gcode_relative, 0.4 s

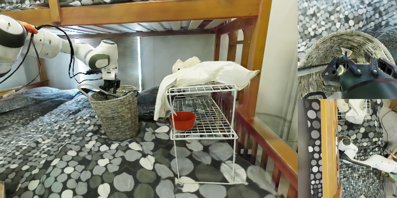R 663 505 220, 11 38 -92, 96 21 20, 65. Camera 231 -491 504, 57 77 -28, 80 -60 -2

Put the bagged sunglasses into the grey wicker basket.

G91 G1 X-20.3 Y-3.7 Z74.3 A-6.5 B-11.9 C5.5 S65.6
